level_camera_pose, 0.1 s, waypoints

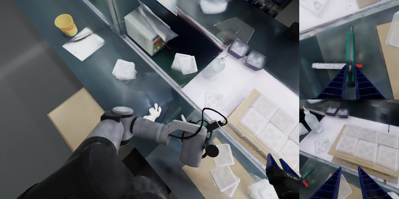R 455 512 -75, 35 61 71, 90 -1 -43, 39. L 233 694 24, 39 91 17, 41 -1 -91, 19. Camera 751, 0 96 28, 100 0 0
R614628231535561571590499457039 L558674256539591517541499409019

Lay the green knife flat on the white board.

R614628231534561571590500457040 L560673265538590519546500411000
